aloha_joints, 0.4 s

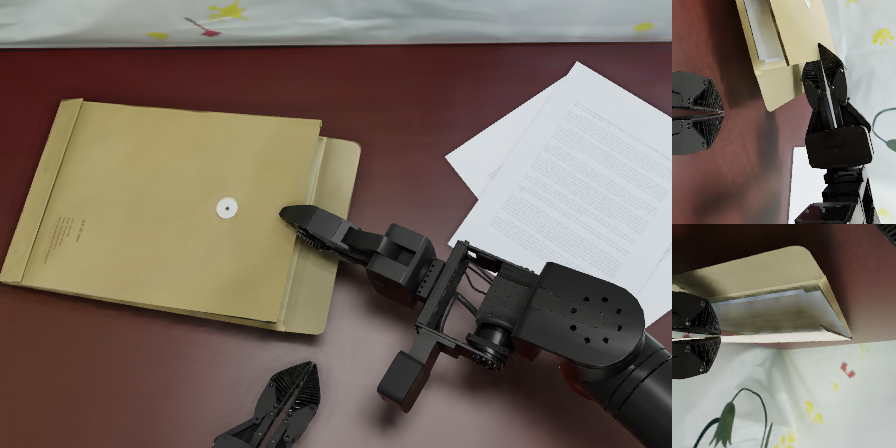R joints -26 -21 59 -75 68 -21 -6, 419 149 79, 37 90 -23, 9 22 97, 2. L joints 42 17 -16 -101 1 -16 2, 264 112 12, 86 -35 -36, -38 -92 0, 0. Camera 155 68 890, 31 4 -95, 11 -99 0
[0.737, 0.304, -0.280, -1.764, 0.015, -0.283, 0.031, 0.00, -0.451, -0.363, 1.028, -1.307, 1.178, -0.372, -0.107, 0.02]

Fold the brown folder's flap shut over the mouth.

[0.733, 0.304, -0.280, -1.765, 0.013, -0.289, 0.032, 0.00, -0.451, -0.363, 1.028, -1.307, 1.178, -0.373, -0.107, 0.00]
